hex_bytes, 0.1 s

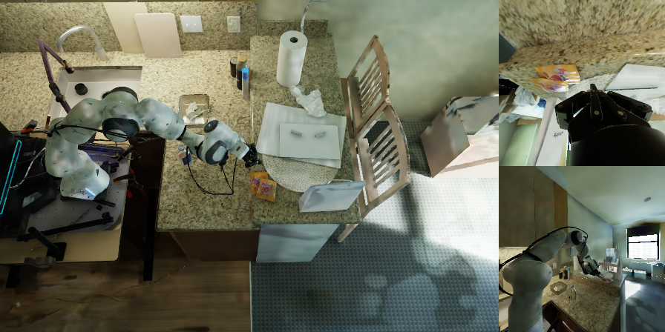R 57 1465 761, 59 81 -7, 12 0 99, 0. Camera 1641, 1 89 45, 100 -1 0

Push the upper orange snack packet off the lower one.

7DE7D481E7FD7EE80AFFB
